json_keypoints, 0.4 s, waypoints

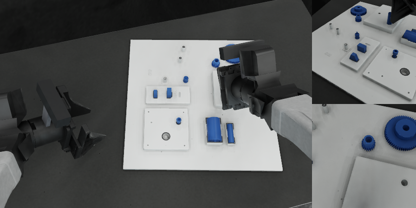R 470 -268 46, 64 -2 -77, -3 -100 -1, 36. L 471 76 90, 25 -88 -41, -96 -28 1, 73. Camera 169 6 763, 42 -11 -90, -27 -96 -1
{"right": {"points": [393.0, -265.6, 137.9, 471.0, -239.7, 46.2, 469.2, -295.4, 45.8]}, "left": {"points": [441.0, 181.0, 139.2, 426.4, 62.8, 90.3, 516.0, 88.8, 89.6]}}

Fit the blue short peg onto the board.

{"right": {"points": [404.2, -266.3, 133.2, 484.8, -241.2, 43.6, 483.0, -296.4, 43.5]}, "left": {"points": [441.0, 181.1, 139.2, 426.4, 62.9, 90.3, 516.0, 88.9, 89.6]}}
